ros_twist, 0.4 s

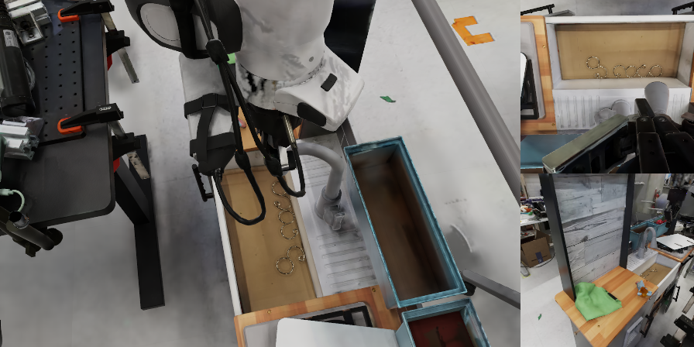R 601 -281 407, -2 -1 -100, -4 100 -1, 0. Camera 543 -573 941, 6 45 -89, 99 -16 -1

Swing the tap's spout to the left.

twist: {linear: {x: 0.029, y: -0.004, z: -0.049}, angular: {x: 0.00, y: 0.00, z: 0.00}}
gripper: {position: 0.000}
